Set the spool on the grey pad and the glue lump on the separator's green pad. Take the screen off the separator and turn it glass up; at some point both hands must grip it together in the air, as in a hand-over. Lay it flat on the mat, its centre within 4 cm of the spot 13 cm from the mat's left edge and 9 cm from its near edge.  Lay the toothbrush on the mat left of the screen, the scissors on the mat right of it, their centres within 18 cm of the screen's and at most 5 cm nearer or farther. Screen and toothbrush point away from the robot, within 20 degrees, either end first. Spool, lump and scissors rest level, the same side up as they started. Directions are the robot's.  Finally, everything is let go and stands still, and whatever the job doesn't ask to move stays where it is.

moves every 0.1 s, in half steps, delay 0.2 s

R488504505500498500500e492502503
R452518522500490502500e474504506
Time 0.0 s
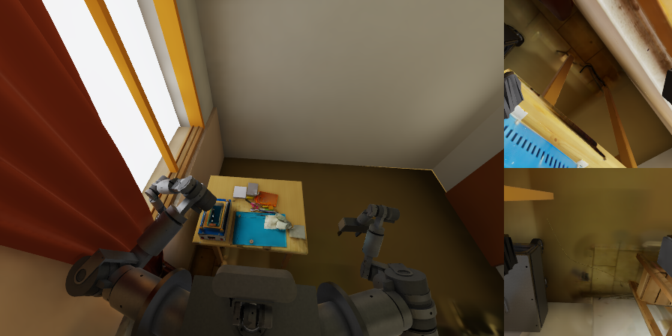C550 R642792368500600502600500495096e646777315 L376793388501600502429500570096e438670366

R401534540502478504500e449508510
R352544552502468506500e425508514
R307548553505462508500e405504517
R269546546507456510500e391500516
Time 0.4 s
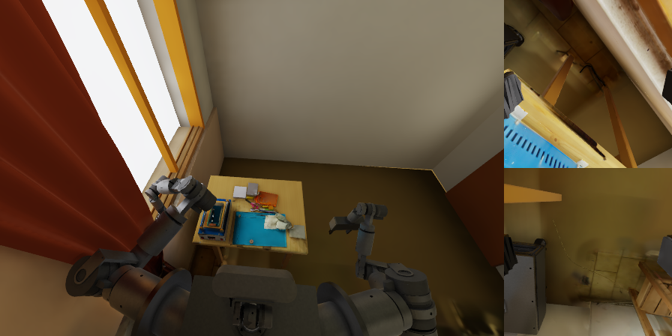C550 R627797374498600503600502506096e638778317 L376793388501600502429500570096e438670366

R238542530509452509500e383494517
R222534511513450509500e379486513
R220524489515450507500e378480509
R235514468514454505500e386474507
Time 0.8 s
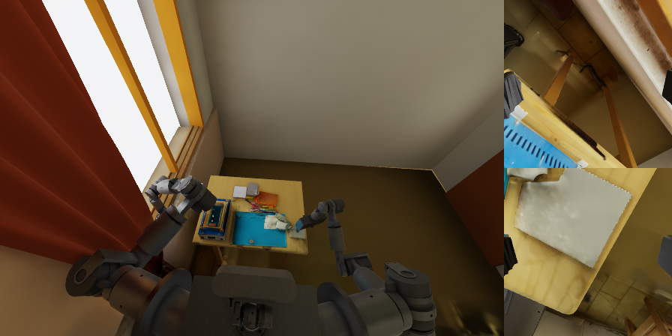C550 R576807383489599508592507539096e616777320 L376793388501600502429500570096e438670366

R258506454516456505500e396470502
R293502448516462505500e411472497
R333500447514470505500e429474495
R380498457510478503500e448480496
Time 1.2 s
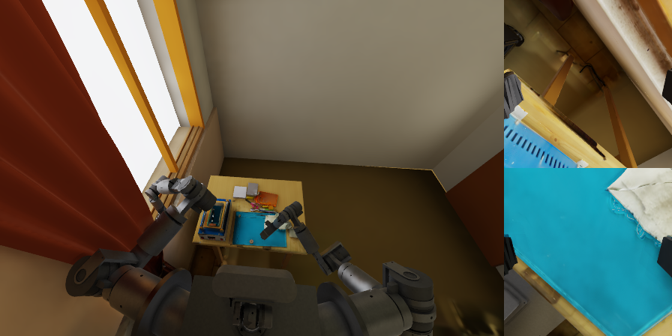C550 R522810377482597515573504568096e593772321 L376793388501600502429500570096e438670366

R434498475506488502500e468486498
R475498490e488494499
R496500496
hold
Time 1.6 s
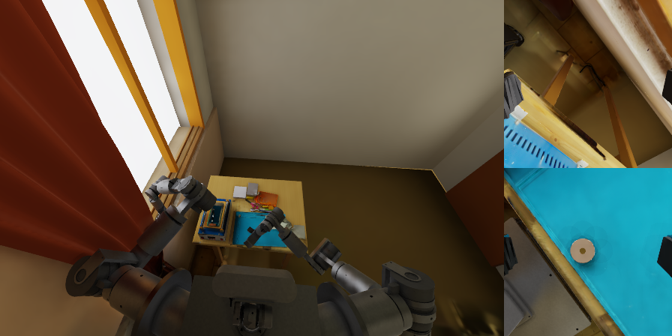C550 R501810370477596519564500577096e583768320 L376793388501600502429500570096e438670366

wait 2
R500512498500500500495
R500524498500500500495
R502528498500500498491
R502528496500500498491
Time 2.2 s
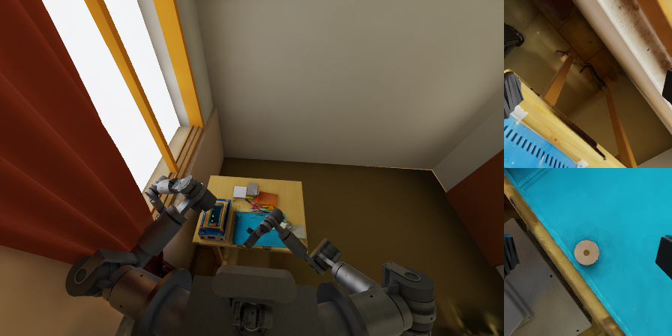C550 R500811369477595519563500577093e583769320 L376793388501600502429500570096e438670366

R502528496500500500491
R502528496500500500491
R502520498500498500491
R502510498500498500491
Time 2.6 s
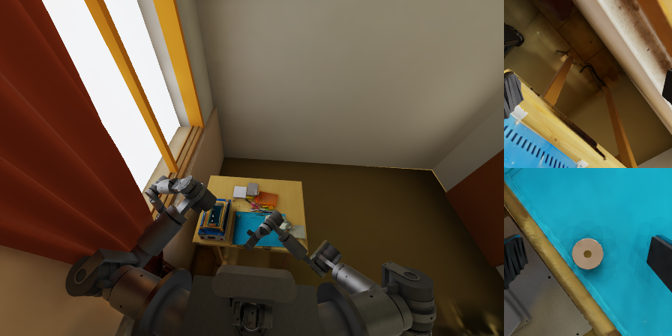C550 R501817369477596519564500577080e584770318 L376793388501600502429500570096e438670366

R500508500500500500491
R500510500500500500491
R500506500500500500491
R500502500500500500491
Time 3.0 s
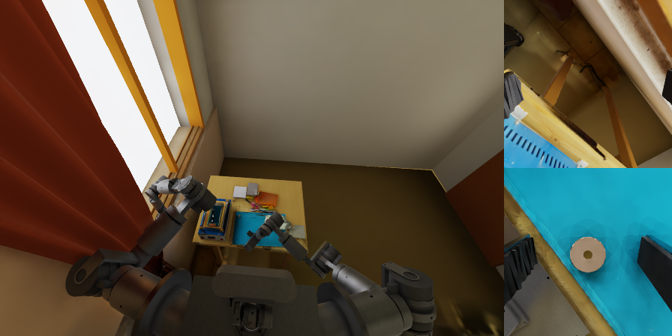C550 R501820368477596519563500577067e585771317 L376793388501600502429500570096e438670366

R500500500500500500491
R500500500500500500491
R500500500500500500491
R500500500500500500491
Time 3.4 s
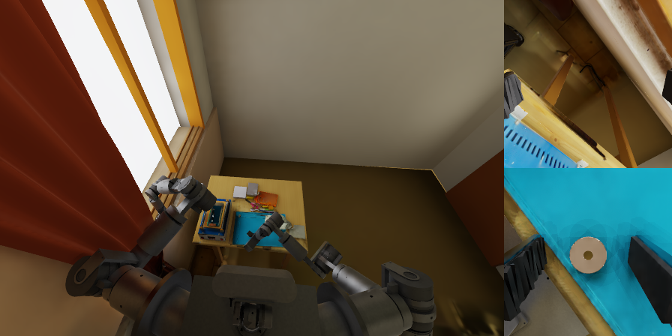C550 R501820368477596519563500577054e585771317 L376793388501600502429500570096e438670366

R500500500500500500491
R500500500500500500491
R500500500500500500491
R500500500500500500491
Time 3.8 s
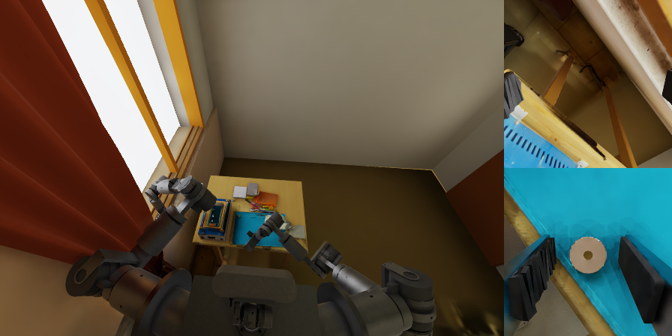C550 R501820368477596519563500577041e585771317 L376793388501600502429500570096e438670366

R500500500500500500491
R500500500500500500491
R500500500500500500491
R500500500500500500491
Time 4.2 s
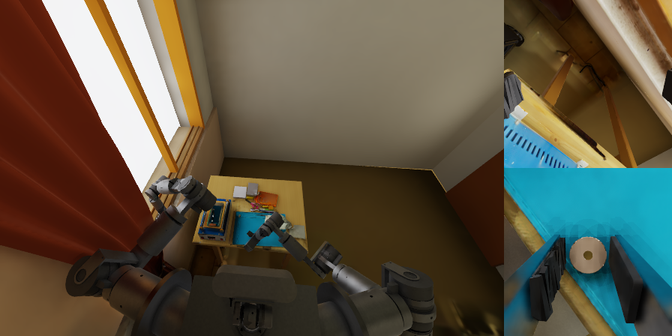C550 R501820368477596519563500577028e585771317 L376793388501600502429500570096e438670366

R500500500500500500491
R500500500500500500491
R500500500500500500495
R500500500500500500495
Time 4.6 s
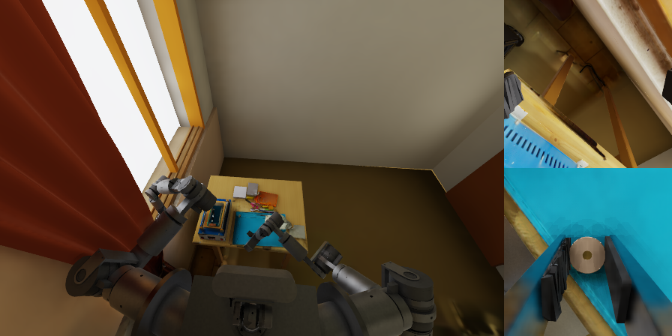C550 R501820368477596519563500577022e585771317 L376793388501600502429500570096e438670366

R500488500500500500495
R500476500500500500505
R500470500
R500472500
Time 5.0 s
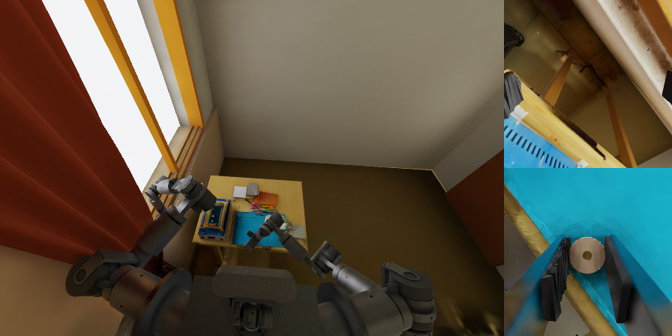C550 R501819368478596519563500578022e585771317 L376793388501600502429500570096e438670366

R498472500
R498470500e499488518
R498470502e500488520
R500472504
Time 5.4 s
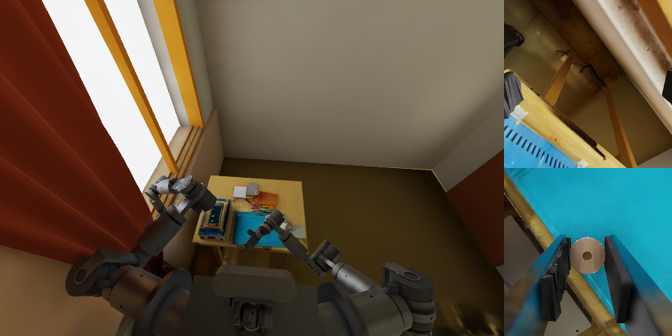C550 R501813368477596519563500577022e584770319 L376793388501600502429500570096e438670366

R500484500
R500496500
hold
hold
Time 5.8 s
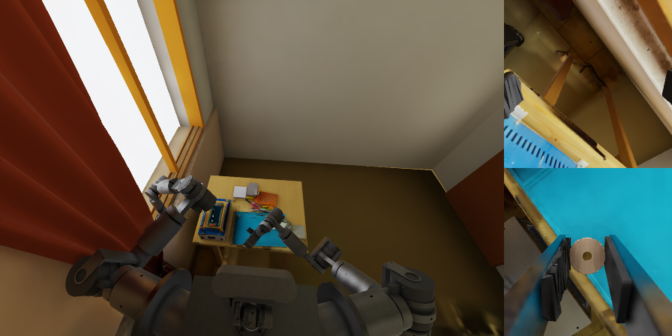C550 R501808368477596519563500577022e584768322 L376793388501600502429500570096e438670366

R519502507498504500500e512504503
R568510527496512502500e551520506
R634520550494520502500e597536507
R689522560494528502500e635542502
R725516559498532502500e660540494
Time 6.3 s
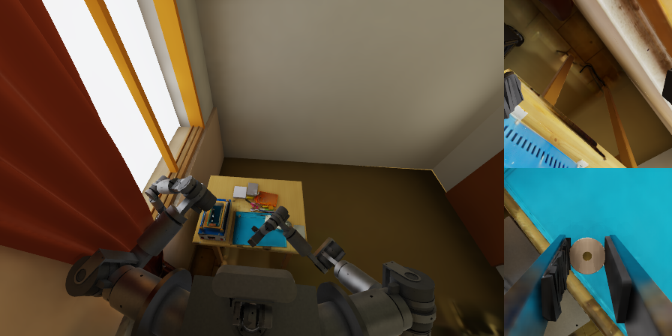C550 R511810372477596518568502573022e592771322 L376793388501600502429500570096e438670366

R738506548502530498500e667530485
R723494531504526496500e655516480
R680488518506520494500e625506478
R613492509504512494500e577500484
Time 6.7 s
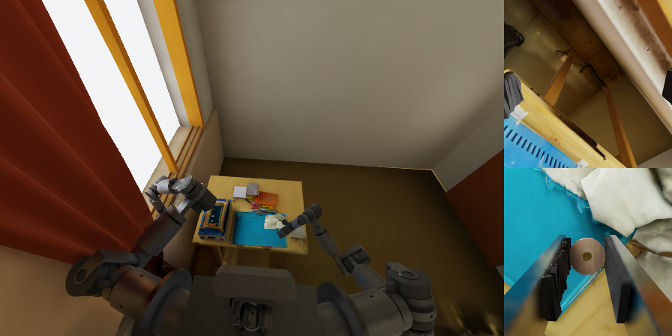C550 R557811383481596522582503558022e622778321 L376793388501600502429500570096e438670366

R542496503e530500494
R508500499
hold
hold
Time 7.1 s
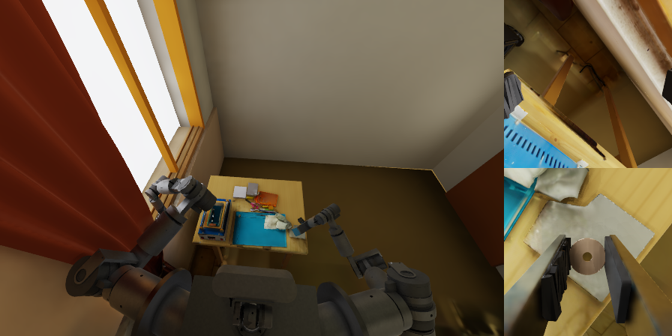C550 R577810384486596525586500551022e637778318 L376793388501600502429500570096e438670366

hold
R500512500500500500490
R500524500
R502526500
R502526500
R500526498
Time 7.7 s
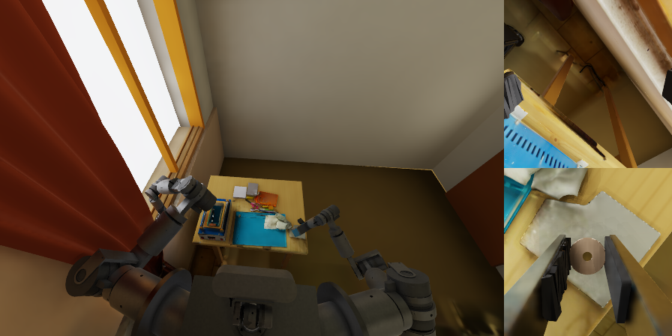C550 R577813385485596525586500551022e638779317 L376793388501600502429500570096e438670366

R500524498
R500518500
R500512500
R502508500
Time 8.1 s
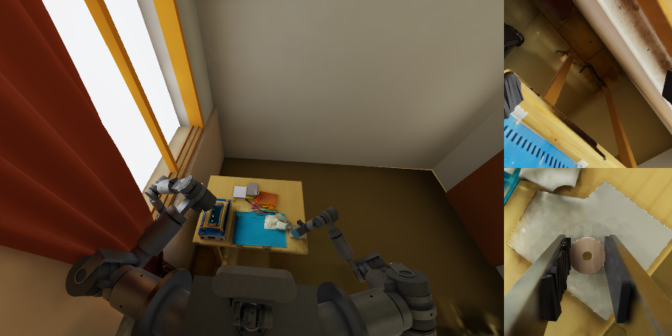C550 R577818385485596525586500551022e639780315 L376793388501600502429500570096e438670366

R502508500
R500506500
hold
R500500498500500500516
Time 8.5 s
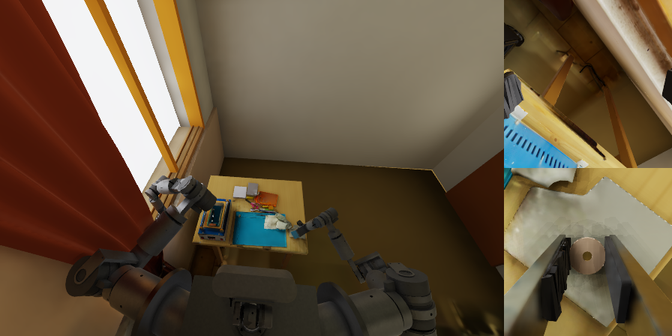C550 R577819385485596525586500551022e639780314 L376793388501600502429500570096e438670366

R500500500500500500516
R500500500500500500507
hold
hold
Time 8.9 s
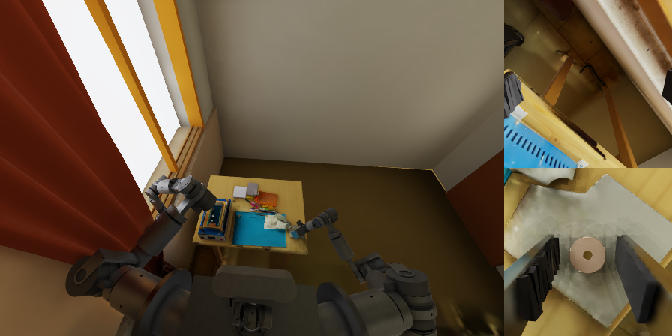C550 R577820384486596525586500551037e639780314 L376793388501600502429500570096e438670366

hold
R500488500
R500476500
R500472502
R500472502
R498472500500500502492
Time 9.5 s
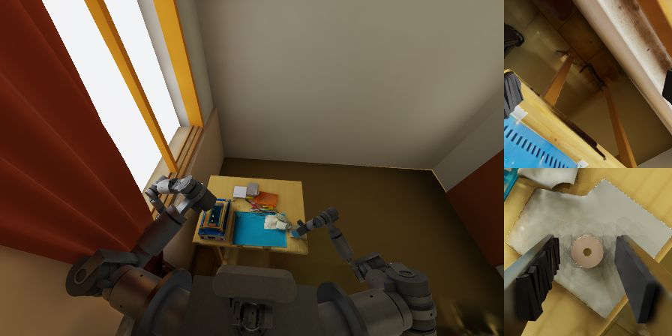C550 R577817384486596525586500551037e639780315 L376793388501600502429500570096e438670366

R498472500502500502492
R500472500
R500472500
R500474502
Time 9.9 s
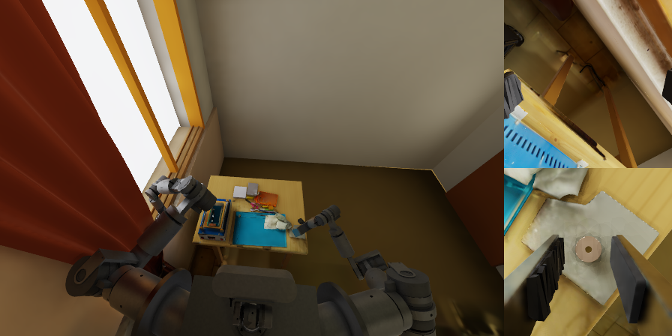C550 R577811384485596525586500551031e638779317 L376793388501600502429500570096e438670366

R500486502
hold
hold
hold
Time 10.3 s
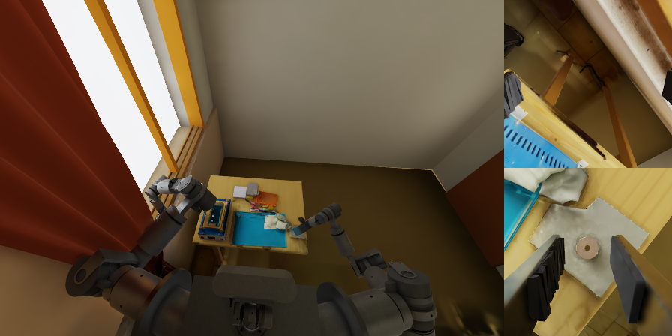C550 R577807384485595526586500551031e637778319 L376793388501600502429500570096e438670366

R492500507e494498504
R474500524500496506500e483498509
R452500548505490512500e471496512
R431500567507488515500e459494517
R412498583510486519500e448490522
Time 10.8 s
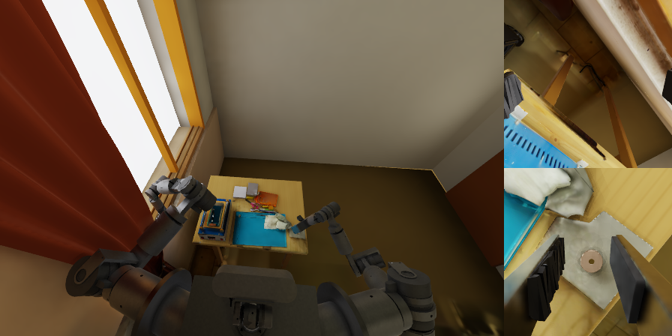C550 R573807388481595526585502553031e634777321 L376793388501600502429500570096e438670366

R397496594514484523500e438486525
R387496599516482525500e430484525
R381498599518482523500e424478528
R379498596520486521500e422472528
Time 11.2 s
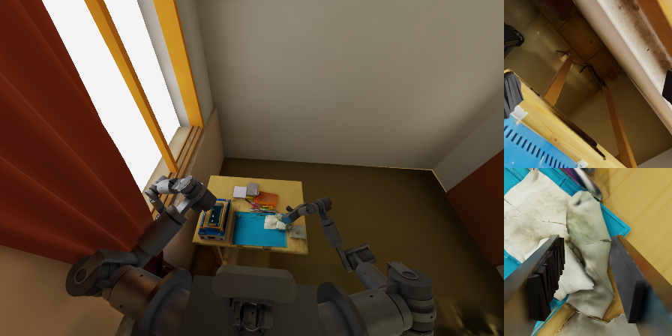C550 R553807408464588532577509563031e623775325 L376793388501600502429500570096e438670366

R380498589519486519500e420470526
R384500577519488517500e421466522
R389502565521490514500e425466518
R398506550521492508500e431466513
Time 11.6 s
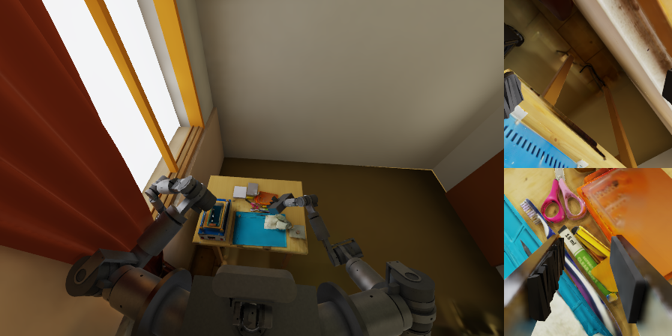C550 R528807429447575539568509573031e607769331 L376793388501600502429500570096e438670366

R406508535516494505500e437466511
R420508524514494503500e447468510
R437508515512494501500e458474505
R454508508510496501500e468482502
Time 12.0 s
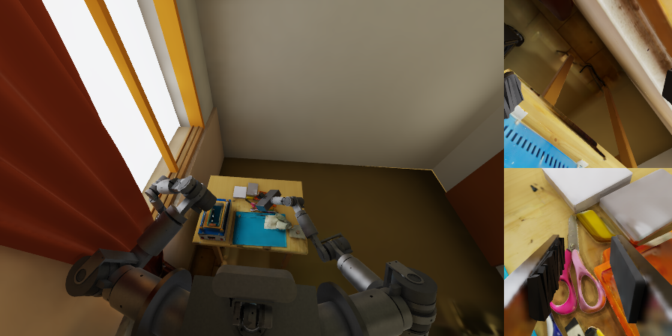C550 R507808439441566547563502577031e593763333 L376793388501600502429500570096e438670366

R472504502e482490499
R490502499e494496500
hold
hold
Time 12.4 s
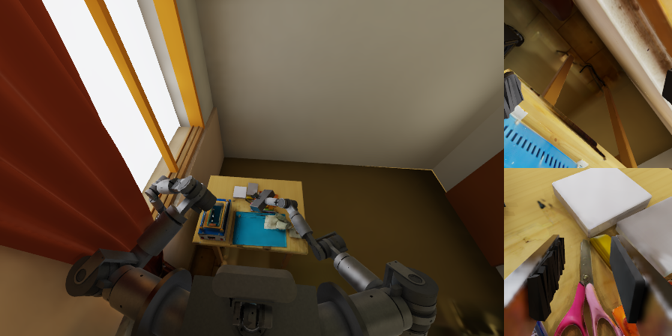C550 R499809441439562549562498579031e587759334 L376793388501600502429500570096e438670366

hold
hold
R498512500500500500491
R498524502500500500491
R498528500
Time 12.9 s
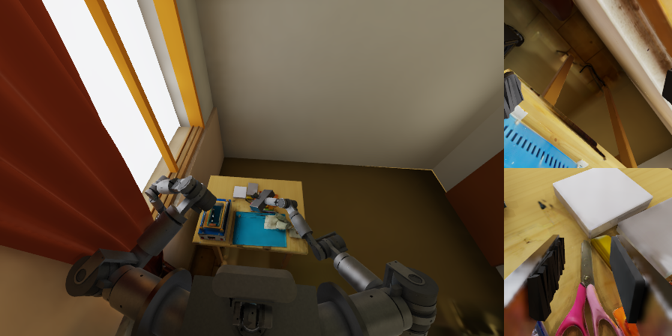C550 R499810441439562549562498579028e587759334 L376793388501600502429500570096e438670366

R498518500
R498518500
R498524500500502500500
R498528500
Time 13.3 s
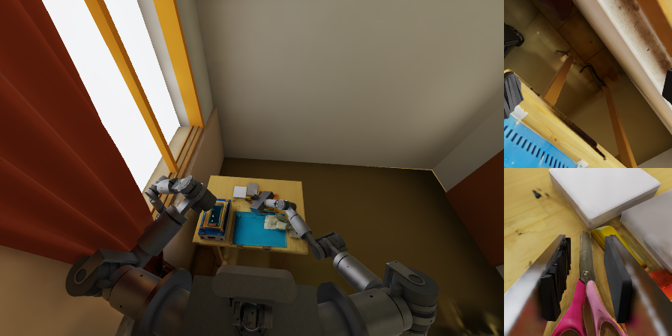C550 R498815441439562549562498579023e586758335 L376793388501600502429500570096e438670366

R498518500
R500510500
R500508500
R500508500
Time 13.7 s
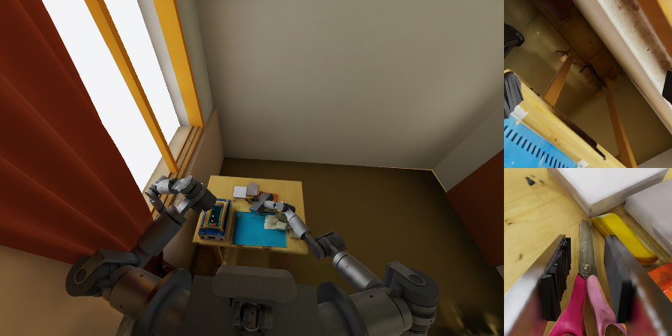C550 R498819441440562550562498578022e585757335 L376793388501600502429500570096e438670366

R500508500
R500504498
hold
R500500500500500500478
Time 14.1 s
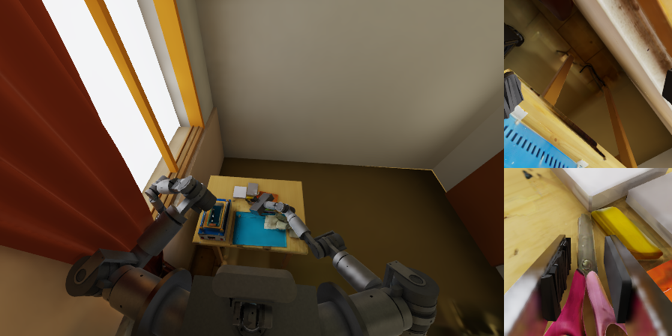C550 R498821441440562550562498578022e585757335 L376793388501600502429500570096e438670366

R500500500500500500478
hold
hold
hold
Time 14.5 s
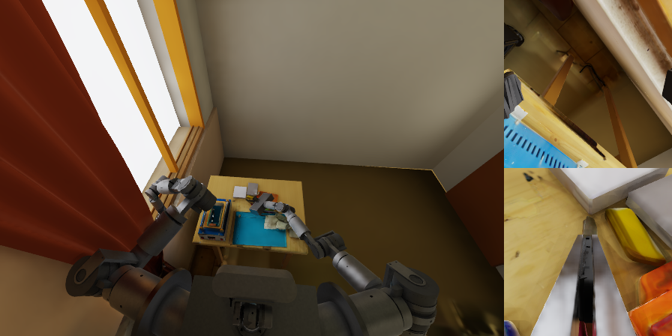C550 R498820441439562550563498578000e585757335 L376793388501600502429500570096e438670366

hold
R500490500
R500478500
R500472502
R500470502
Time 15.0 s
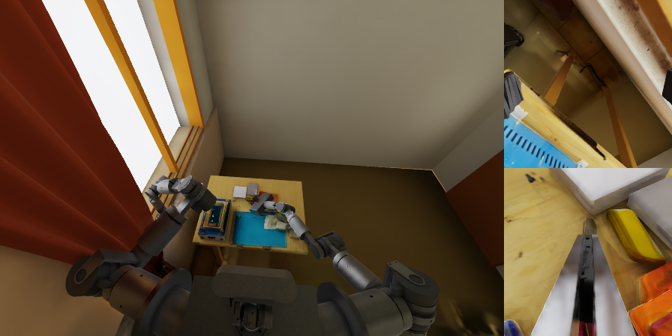C550 R498819441439562550562498578000e585757335 L376793388501600502429500570096e438670366

R500476502
R500476500
R500472500
R500472502
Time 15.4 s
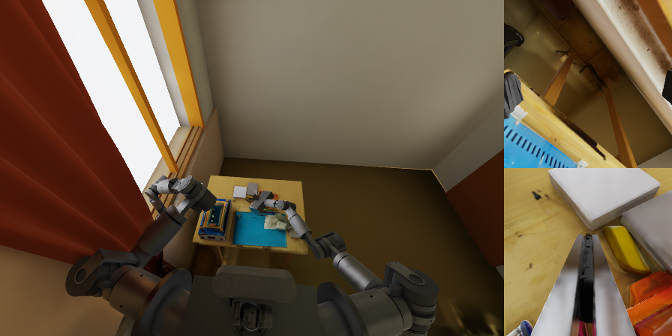C550 R498813441439562550562498578000e586758334 L376793388501600502429500570096e438670366

R500472502
R500476500
R500488500
hold
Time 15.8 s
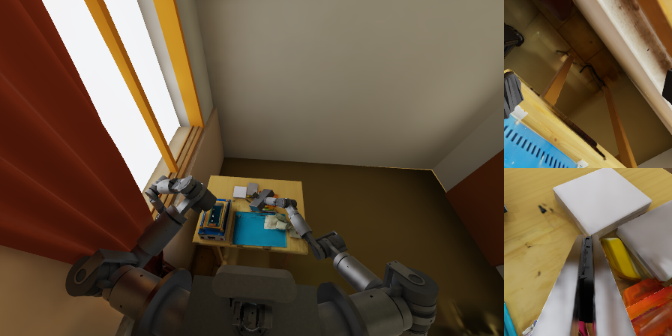C550 R498808441439562550562498578000e586758334 L376793388501600502429500570096e438670366

hold
hold
R500508502500500500524
R500516502500500500524
R500516500500500500509
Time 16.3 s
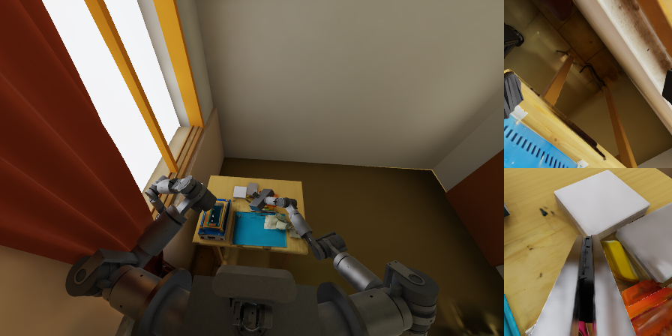C550 R498807441440562550562498578007e586759334 L376793388501600502429500570096e438670366

R500516500
R500514500
R500512498
R500510500
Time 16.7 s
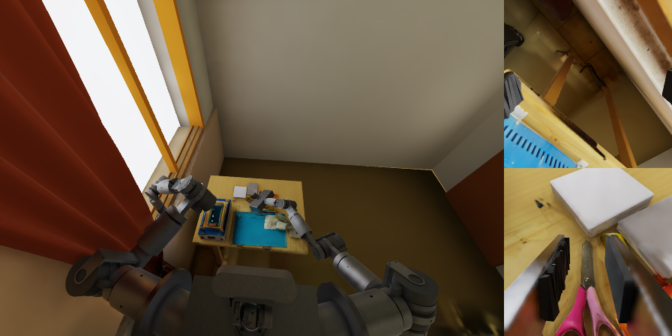C550 R498811441440562550563498578024e586758334 L376793388501600502429500570096e438670366

R498510500
R498508500
R500508500
R500506500
